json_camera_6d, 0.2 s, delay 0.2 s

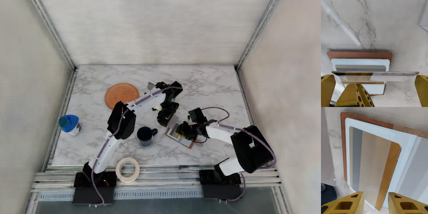R 104 149 1014, -55 27 79, 76 55 34, 24. L 54 64 1020, 18 60 78, 50 -74 45, 84. Camera 970, 2 -51 -86
{"right": {"position": [0.104, 0.149, 1.014], "rotation": [0.339, -0.793, 0.507, 0.765, 0.546, 0.343], "gripper": 0.024}, "left": {"position": [0.054, 0.064, 1.020], "rotation": [-0.850, -0.307, 0.428, 0.496, -0.740, 0.454], "gripper": 0.084}}

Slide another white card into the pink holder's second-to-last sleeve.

{"right": {"position": [0.103, 0.143, 1.018], "rotation": [0.358, -0.799, 0.483, 0.768, 0.547, 0.335], "gripper": 0.024}, "left": {"position": [0.054, 0.064, 1.020], "rotation": [-0.849, -0.306, 0.430, 0.496, -0.740, 0.453], "gripper": 0.079}}
